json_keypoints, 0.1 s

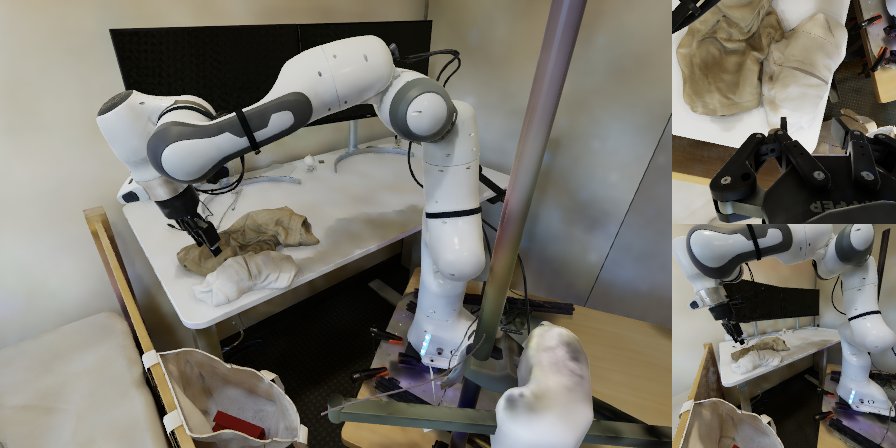R 485 251 147, -11 -29 -95, -96 29 2, 57. Camera -54 761 609, 35 -79 -51, -91 -41 0
{"arm": {"points": [497.5, 285.7, 261.2, 521.4, 239.7, 146.3, 447.8, 262.2, 147.8]}}

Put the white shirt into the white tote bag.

{"arm": {"points": [528.2, 332.7, 218.6, 560.5, 261.5, 112.6, 458.6, 298.2, 112.3]}}
